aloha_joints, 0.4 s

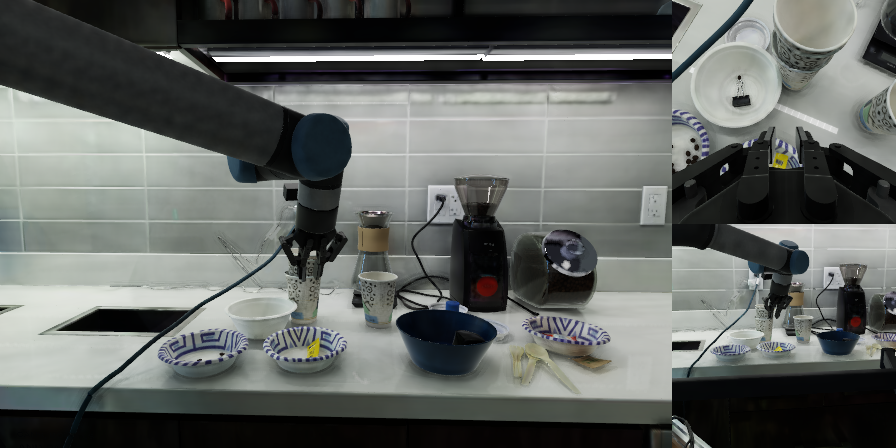R joints -179 -65 80 -111 -66 -78, 676 244 149, 9 40 -91, 98 -17 3, 22. Camera 340 -415 319, 51 85 -10, 86 -51 0
[-3.126, -1.139, 1.402, -1.945, -1.157, -1.365, 0.26]

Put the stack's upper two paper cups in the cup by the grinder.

[-3.038, -1.080, 1.179, -1.792, -1.122, -1.649, 0.26]
